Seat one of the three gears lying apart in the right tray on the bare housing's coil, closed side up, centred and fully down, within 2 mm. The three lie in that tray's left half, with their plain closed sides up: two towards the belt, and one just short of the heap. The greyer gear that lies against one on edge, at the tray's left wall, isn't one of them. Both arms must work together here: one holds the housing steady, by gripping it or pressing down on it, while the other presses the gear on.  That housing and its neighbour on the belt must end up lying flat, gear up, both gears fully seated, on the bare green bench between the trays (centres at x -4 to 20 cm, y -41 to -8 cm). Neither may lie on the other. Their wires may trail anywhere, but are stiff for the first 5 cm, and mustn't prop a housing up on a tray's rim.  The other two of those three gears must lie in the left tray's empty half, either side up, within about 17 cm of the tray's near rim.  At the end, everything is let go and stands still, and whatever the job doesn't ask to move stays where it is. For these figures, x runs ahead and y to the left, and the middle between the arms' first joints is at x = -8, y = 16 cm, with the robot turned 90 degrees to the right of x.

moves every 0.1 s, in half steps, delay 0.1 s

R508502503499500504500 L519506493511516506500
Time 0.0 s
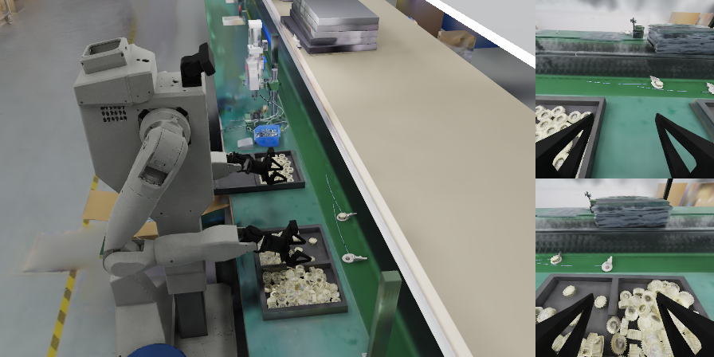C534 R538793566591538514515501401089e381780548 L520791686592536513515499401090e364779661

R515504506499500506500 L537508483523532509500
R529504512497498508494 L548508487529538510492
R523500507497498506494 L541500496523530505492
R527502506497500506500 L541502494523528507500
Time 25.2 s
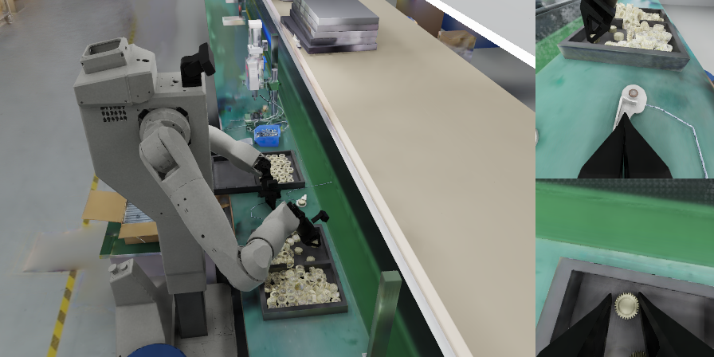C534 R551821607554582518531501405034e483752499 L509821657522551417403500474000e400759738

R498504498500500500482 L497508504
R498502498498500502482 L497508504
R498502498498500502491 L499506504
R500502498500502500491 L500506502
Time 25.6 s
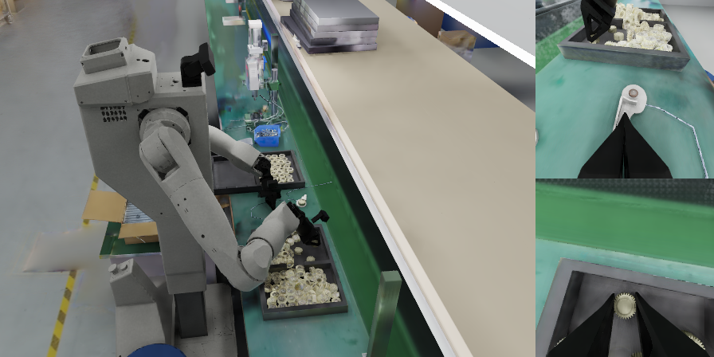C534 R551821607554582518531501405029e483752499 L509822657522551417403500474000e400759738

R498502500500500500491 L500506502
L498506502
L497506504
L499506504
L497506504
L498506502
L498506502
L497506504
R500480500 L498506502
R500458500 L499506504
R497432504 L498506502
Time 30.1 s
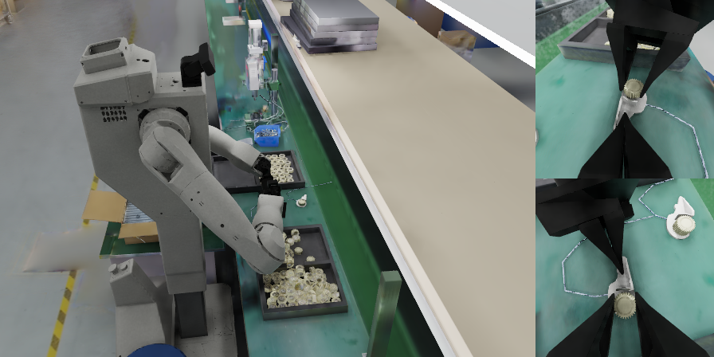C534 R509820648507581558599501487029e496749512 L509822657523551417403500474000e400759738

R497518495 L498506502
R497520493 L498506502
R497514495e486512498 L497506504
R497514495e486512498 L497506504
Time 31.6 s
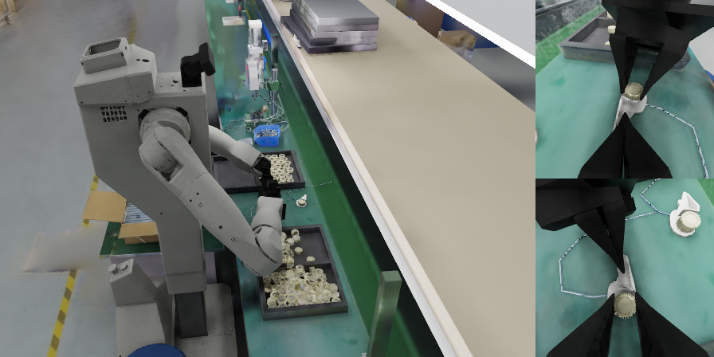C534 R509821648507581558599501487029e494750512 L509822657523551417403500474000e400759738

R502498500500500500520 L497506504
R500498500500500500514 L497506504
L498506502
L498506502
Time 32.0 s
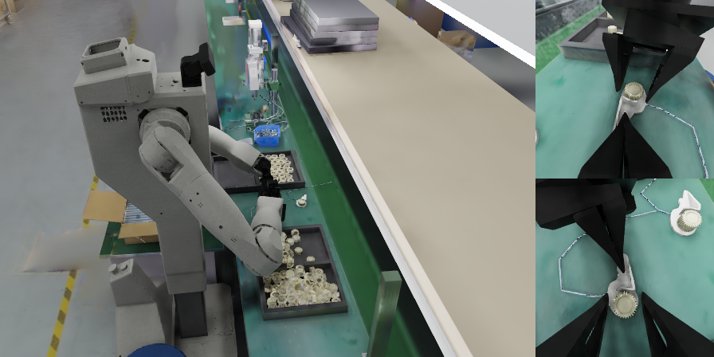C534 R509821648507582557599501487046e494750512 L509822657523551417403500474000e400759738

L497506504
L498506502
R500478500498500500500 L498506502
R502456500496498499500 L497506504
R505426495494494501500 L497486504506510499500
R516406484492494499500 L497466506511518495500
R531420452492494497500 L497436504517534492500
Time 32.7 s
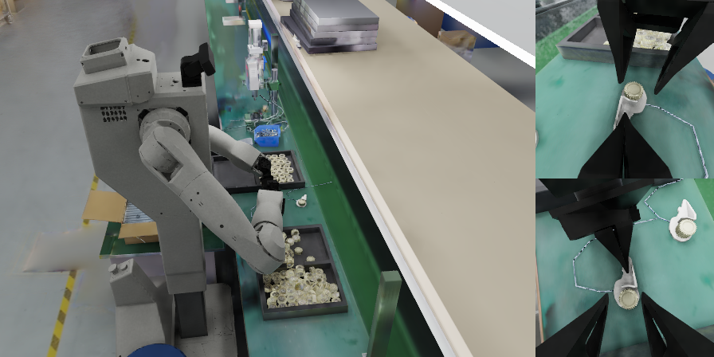C534 R508813647505584554599501490046e496747511 L508821657520553418403501477000e402758738

R537444425492494499500 L508406503520542487500
R549474386486496500500 L529398482519542482507
R564484366484496498500 L540412463517538482507
R565486360484494496500 L537446439514536486511
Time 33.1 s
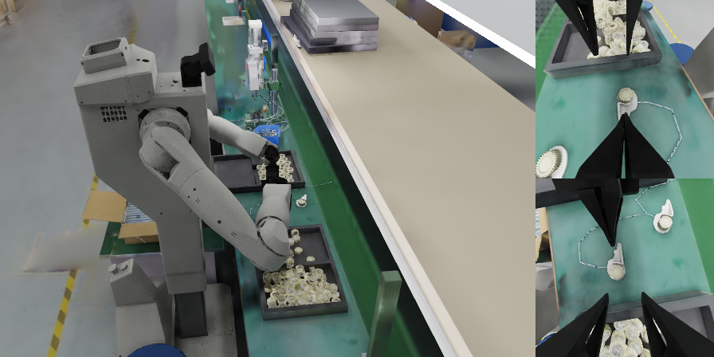C534 R514803628500588547600503496046e499733499 L510807656500567426401509508004e413754742

R551482414491498495500 L529468438510530489508
R548480418493498495500 L532474432510530489500
R520488456 L528478445507526491500
R531490422492496501500e474470456 L539476441510530487508
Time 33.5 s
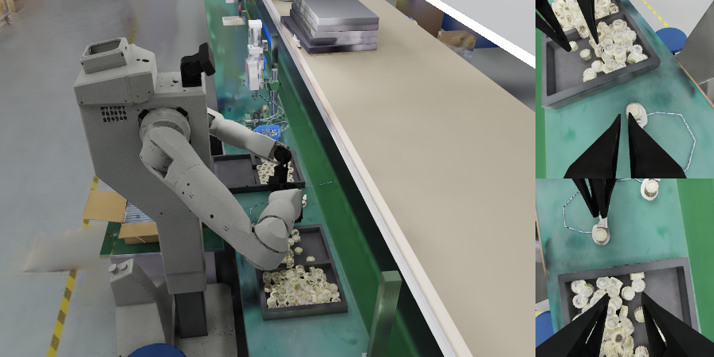C534 R522801613500591542600500499046e497723489 L512806645489573433405511528011e425758737

R535490442494498497500e474488468 L534476448508526489508
R538492417490498499500 L543476425514538486505
R545494387488496498500 L548476404520550485509
R553486368486494500500 L559478385527560482509e654504401
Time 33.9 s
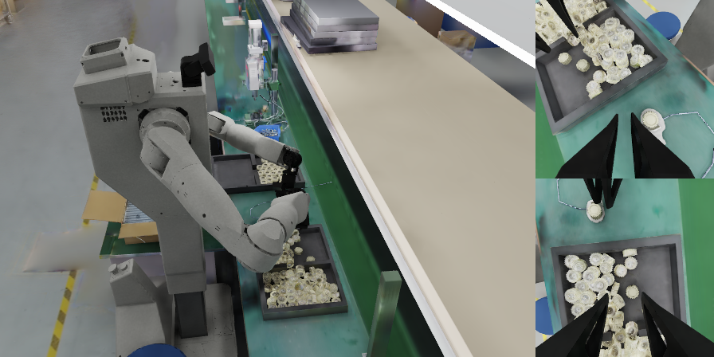C534 R526800600497593537600502504046e492717482 L517806636481581444413512548020e440761729

R579474358485496494500e445466444 L569466369525564479513e670488385
R574474363487496494500e444480452 L574464365529570478509e677468376
R554490362486494498500 L576466361532574476512e683450367
R537504358483494504500 L579470358536576477508e685432353
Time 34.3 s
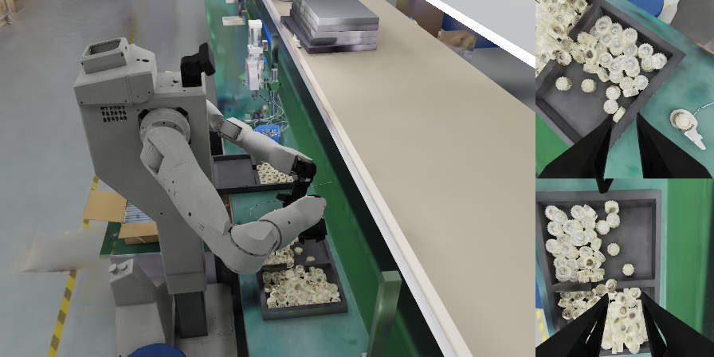C534 R540795571497596527599500510046e483709472 L526806618472590466436509576038e464759712

R548490374486496500500 L572474365533572479509e668426358
R559474395490496497500e467494477 L567480374531566478506e649420366
R543480425492498497500e474504486 L546502402523548483500e610434397
R518500442494496501500 L528522429514532488500e573452430
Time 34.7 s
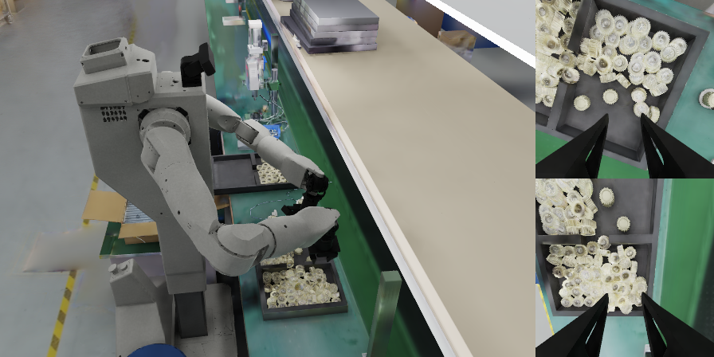C534 R551790551499598520599498513046e478705467 L533807601473596489463501593047e482753697

R491518464495498505500 L512526459503514494500e537472465
R494508485 L496528487
R502496498 L497516508
R504496501 L495502503e503494505
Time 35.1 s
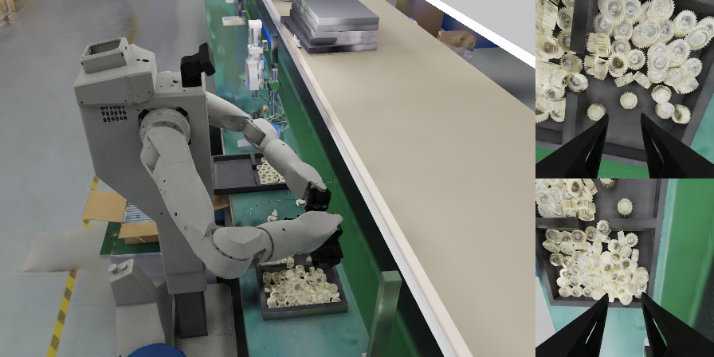C534 R548794546496598517599502514046e476706466 L535813596476597492467500595047e489748690

R502496500 L496494497
R502498500 L498492498
L501490496
L501490496
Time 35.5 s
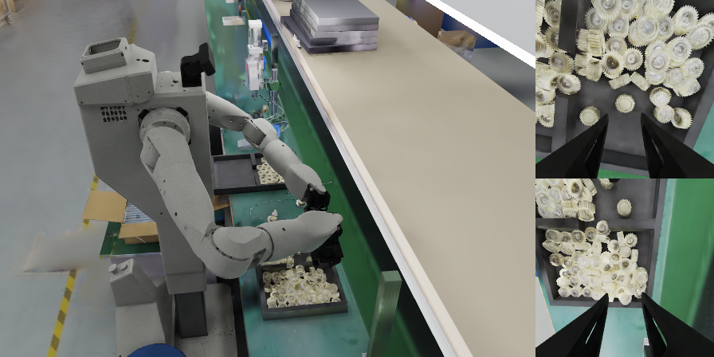C534 R549794546496598517599502514046e476706466 L534814597475597492468499595047e489748691

L498494498
L498496498
hold
hold
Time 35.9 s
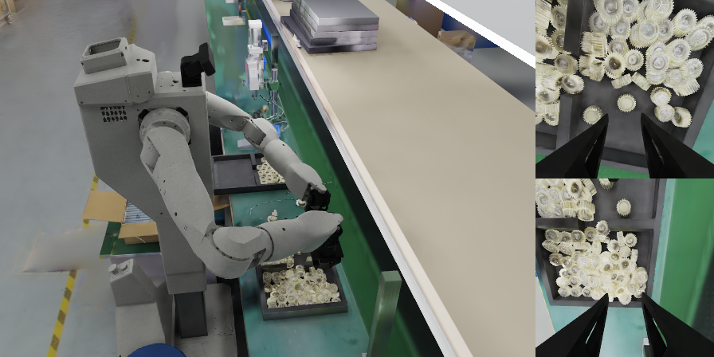C534 R549794546496598517599502514046e476706466 L534813596475596492468500595047e489748691

hold
L490516501
L478530499
L478538499
L476542499e500500502
L484534498e506492501
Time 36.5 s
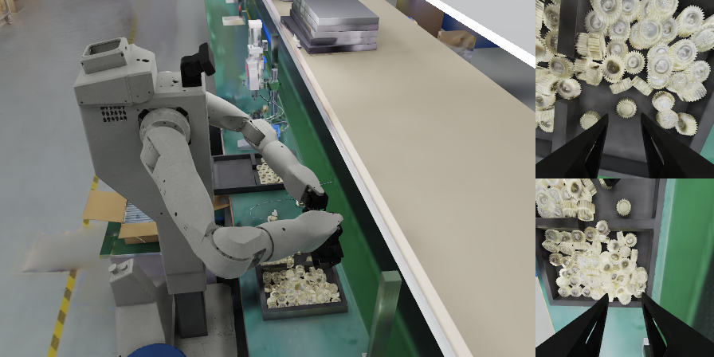C534 R549794546496598517599502514046e476706466 L532817596475596491469501595047e488749691

L496520499
L510502499500498498494
L506500499500500498494
L500502498500500498488
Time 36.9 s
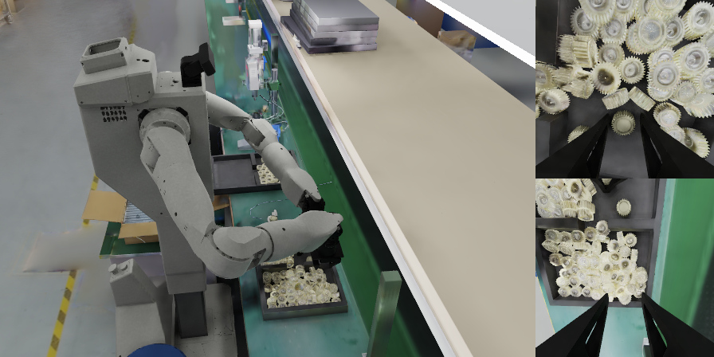C534 R549794546496598517599502514046e476706466 L530821596474596492469500595043e488748691

L500502498500500498488
L500500500500500500488
L500502500502500500488
L500500500502500500494
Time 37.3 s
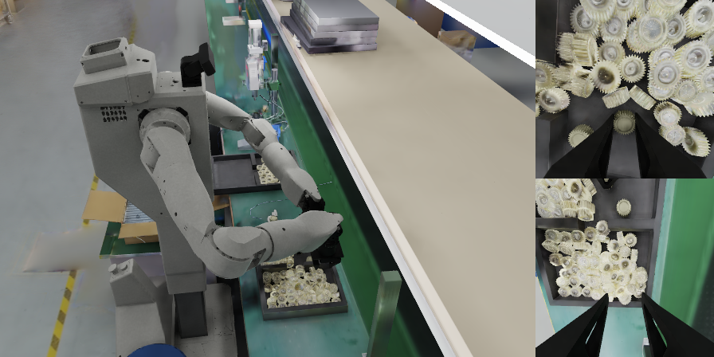C534 R549794546496598517599502514046e476706466 L530821596475596492469500595029e488748691

L500498498500500500488
L500500498500500500494
L500500500500500500494
L500482500500500500494
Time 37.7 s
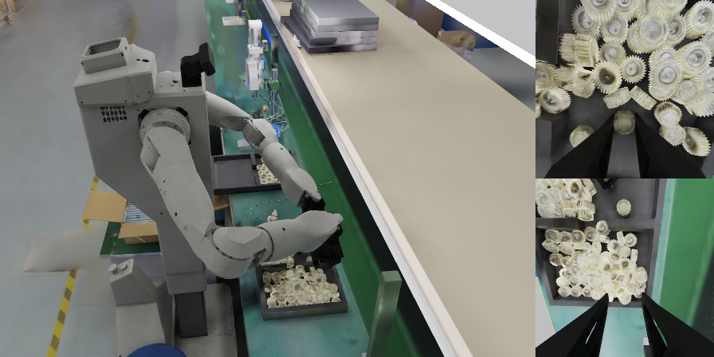C534 R549794546496598517599502514046e476706466 L530821596475597492469500595029e489748691

L500464500500500500504
L502442500
L504426501
L506438503e525456520
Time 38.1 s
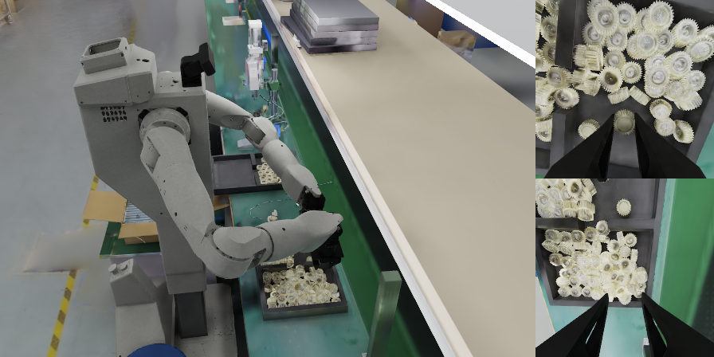C534 R549794546496598517599502514046e476706466 L529814595475596493469499595029e490746692

L504456503e526454518
L505476505
L506490503
hold
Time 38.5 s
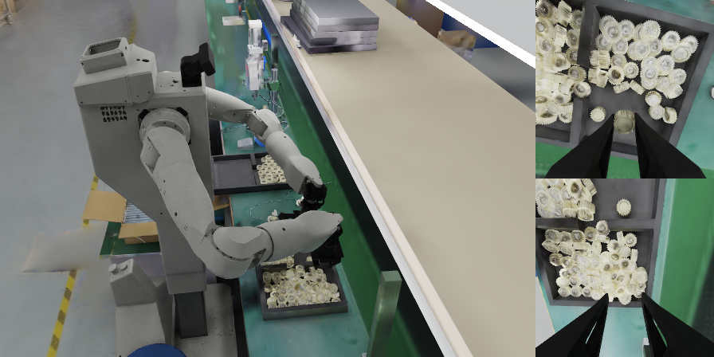C534 R549794546496598517599502514046e476706466 L531805595476597492469500595029e494739695

L495504503
L498502502
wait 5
R498502512 L491500519500494500500
R497504522 L480500538500490500500
R495508538 L467502572500484500500
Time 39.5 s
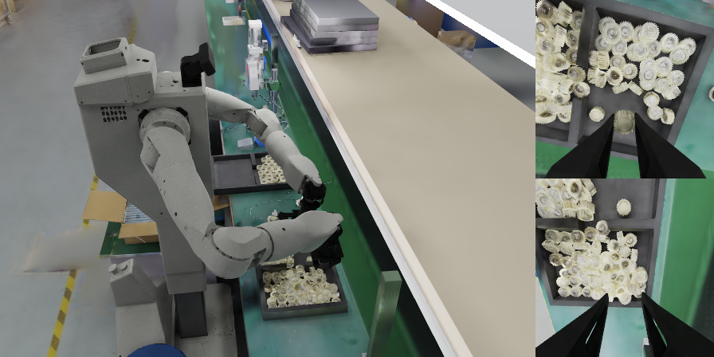C534 R549794546496598517599502514047e476706466 L529805597476597492467500594029e493739698

R493512551 L458504593500480500500
R488516567 L449502616500474500500e440484621
R485518575 L445502628500470500500e425480629
R484520585 L440500637502468500500e410478633
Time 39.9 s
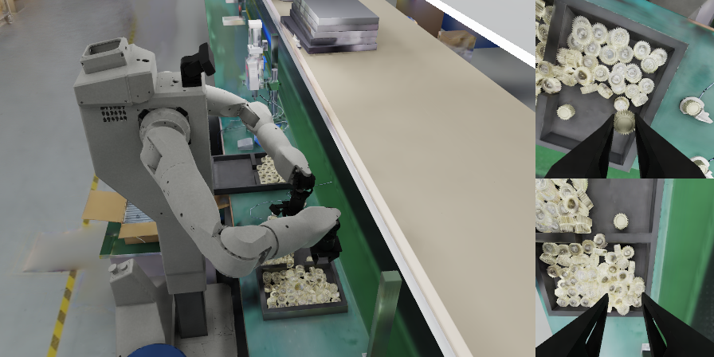C534 R548796557497599516599500513047e481710471 L520806615477597488453500588029e482739717

R483522590e535544539 L431498646502466500500e391476638
R481522588e531546541 L429500643500466500500e382476631
R480520554 L441500619500474500500e400478605
R479522546 L441500619500474500500e395474600
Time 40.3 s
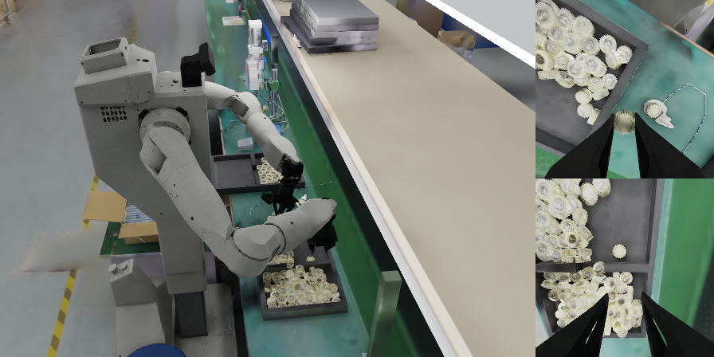C534 R547798571497598518599500514047e487715476 L512806631479597485441500581029e471736732

R495510523 L454500594500478500500e414476577
R496516526 L454500594502478500500e411474572
R495512520 L465500572502484500500
R492520525 L464502570500484500500
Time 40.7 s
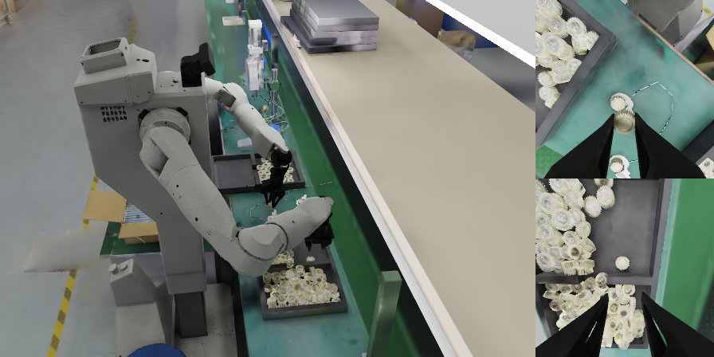C534 R545801577497598518599501514047e489718480 L502806651481597483429499571029e453731748

R495514518 L473500551498486500500
R496524516 L464498568500484502500
R495518509 L473500561502486500500
R495528509 L467500572502484500500
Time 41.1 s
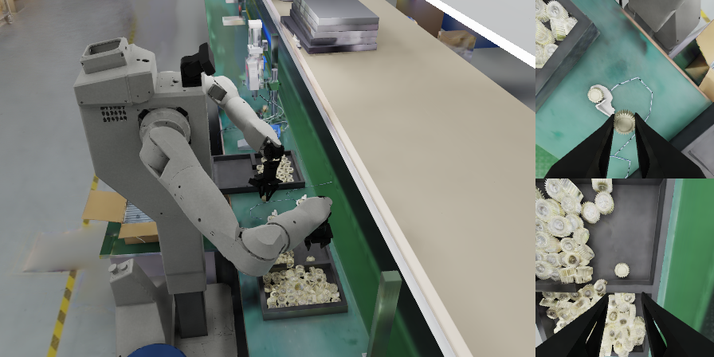C534 R545804580497598518599501514047e491721482 L497806662483597481422499563029e441726755

R495520507 L471498559500488500500
R495528507 L464498568500484500500
R495518505 L473500559500486500500
R497528506 L466498570500484500500
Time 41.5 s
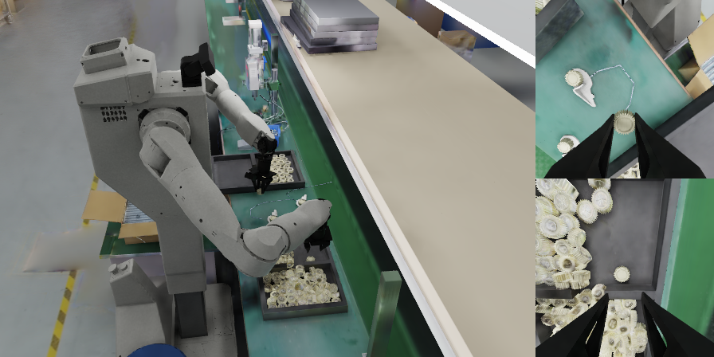C534 R545807581497598517599501514047e491723483 L491805674485597479416499555029e430719761

R497520506 L471498559500488500500
R497520506 L464498570502484500500
R495512503 L471500559502486500500
R497514504 L464498570500484500500
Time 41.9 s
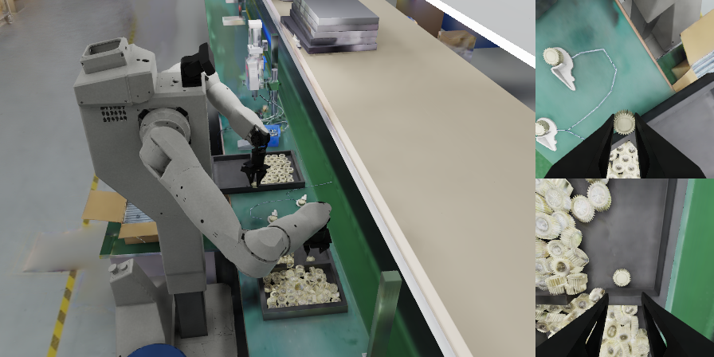C534 R544810581496598517599501514047e491724484 L485805686488597478411499546029e418711766

R498512502 L471498559500488500500
R498508502 L461498573500484500500
R496504501 L471500559500486500500
R498502502 L461500573502484502500
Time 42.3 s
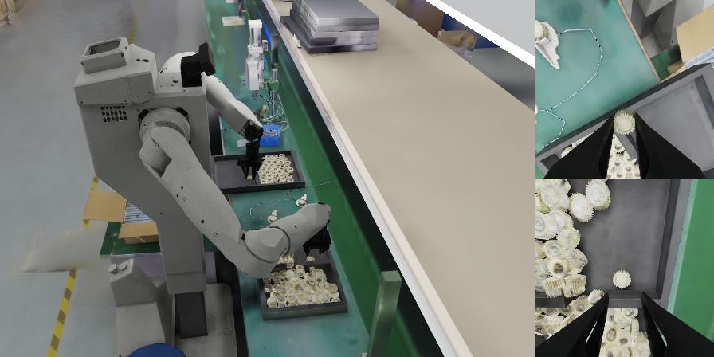C534 R544811581496598517599501514047e491725485 L480805697491597476407501538029e408703768

L470500556502488500500
L461500575500482500500
L474498557500486500500
L458498579502482502500
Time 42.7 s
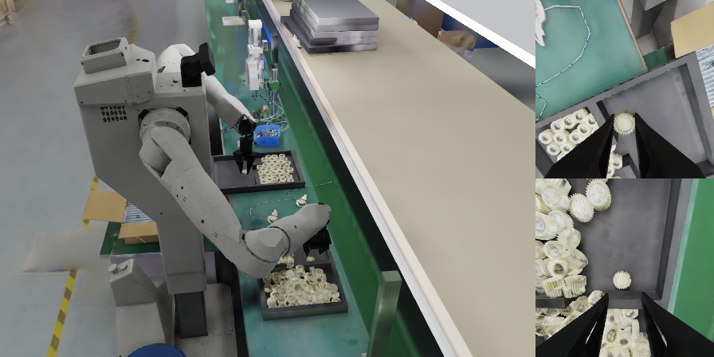C534 R544812581496598517599501514047e491725485 L473804708493596475404501529029e398694769

L456502597502478500500
L446504609502476500500
L454526594504482503500e472452496
L471540561502490500500e500480500
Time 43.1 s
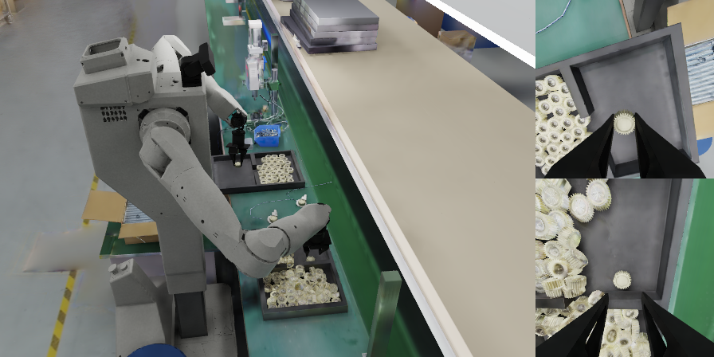C534 R544812581496598517599501514047e491725485 L463806729496597476401499513029e389685768

L484554526
L480564511
L483542504
L501512496
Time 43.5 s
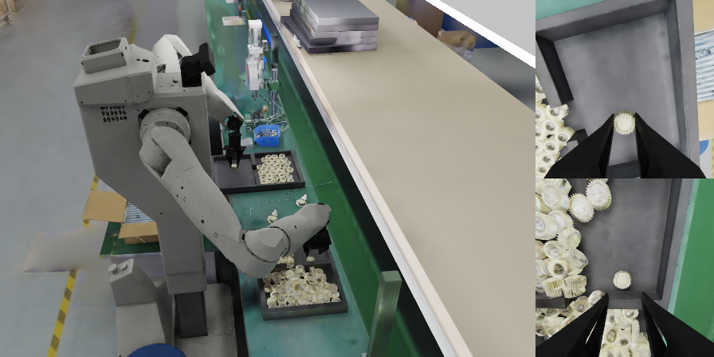C534 R544812581496598517599501514047e491725485 L459815732495597475401498511029e389684768

L513496496
L506498499
hold
hold
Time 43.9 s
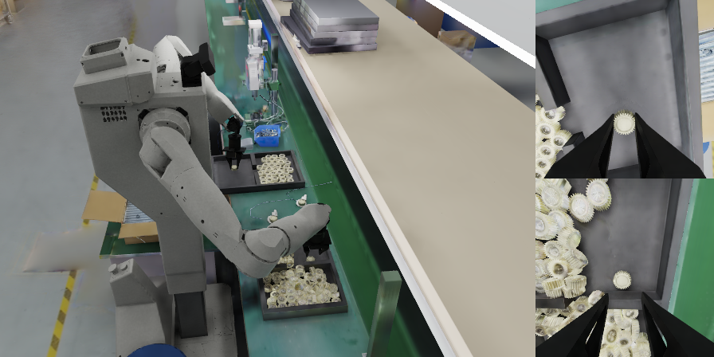C534 R544812581496598517599501514047e491725485 L461815731496597475401499511029e390686768

hold
R495514503 L502510498
R491528509 L502520498
R486538512 L501522496
R484540512 L500522498
R491534509 L496518499
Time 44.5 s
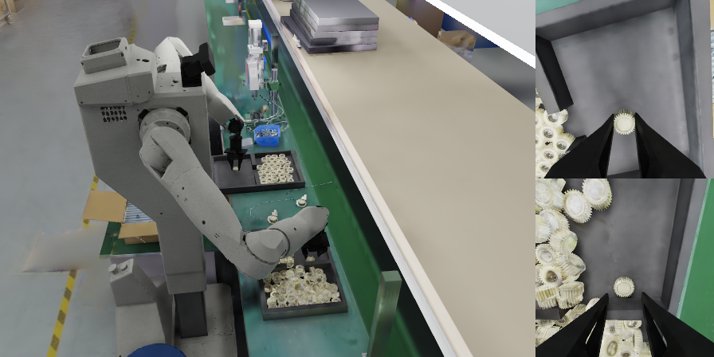C534 R542818583496598517599501514047e491728486 L463817731497597475401501512029e391687768

R497528506 L496518499
R499520504 L496516499
R500516502 L496516499
R500510502500500500494 L496510499500500502519
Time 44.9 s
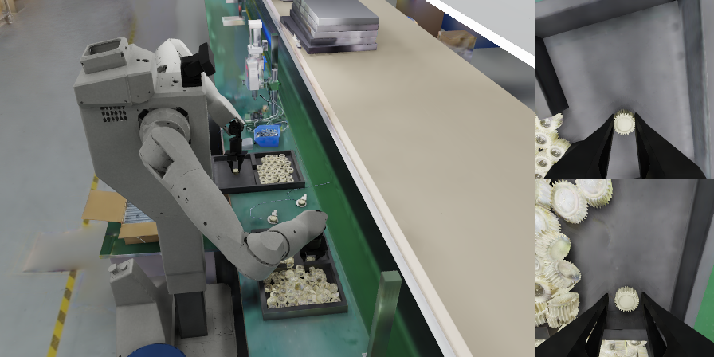C534 R542822584496598517599501514047e491730488 L463819730497597475401500512029e392689768

R500504500500500500494 L498506500500500502519
R500502500500500500488 L498504502500498500513
R504502499500500498488 L496502501
R504502499500500498488 L496502501
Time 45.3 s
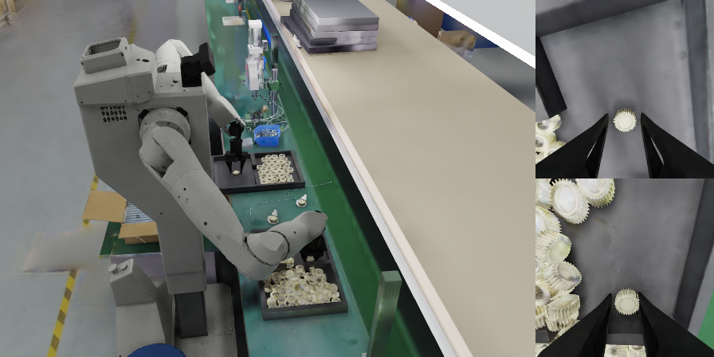C534 R541822584495598518599502514030e491730488 L463820730498597475401501512047e393689768

R506502499500500498488 L494504501
R504502499500500498488 L496502501
R504502499500500498488
R504502499500500498494
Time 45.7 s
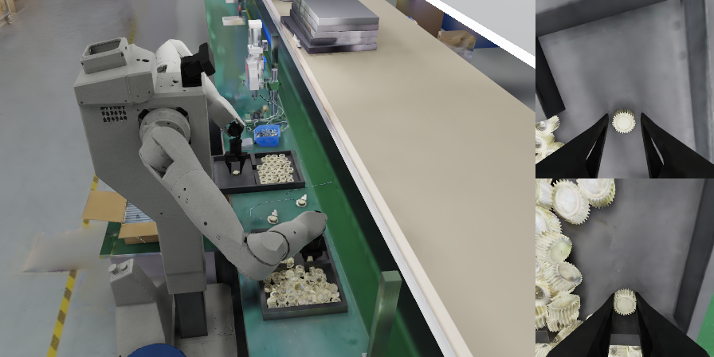C534 R541822584495598518599502514029e491730488 L462821730497597475401500512047e393689768

R504500499500500498494
R504482499500500498494 L500480500
R504464499500500498504 L500460500
R502440498 L499436504
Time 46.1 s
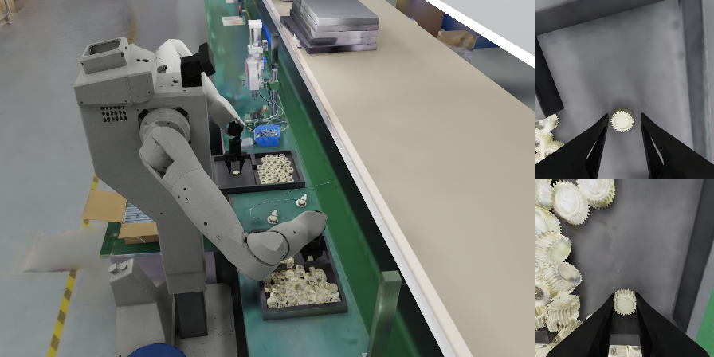C534 R541822585496598518599502515029e491730488 L461819731496597475401499512047e392688768

R505424495 L508420503
R509430495 L508430503
R505448497 L503448505
R501474496 L500474502
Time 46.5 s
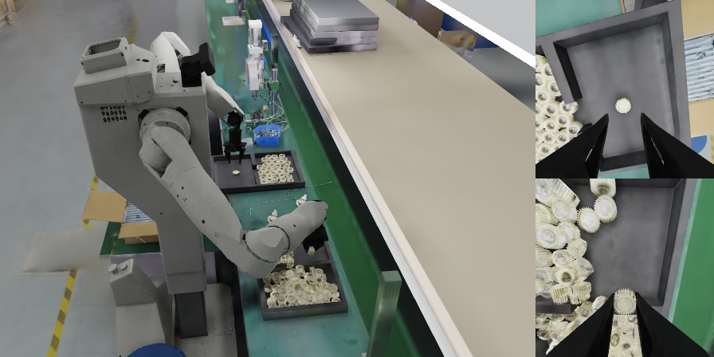C534 R542810585497598518599500515029e492725485 L462806731497597475401500511047e387681767

R494492497 L500490500
R494498497 L503496496
R494498497 L503498496
R494498497 L503498496
R496498497 L502498498
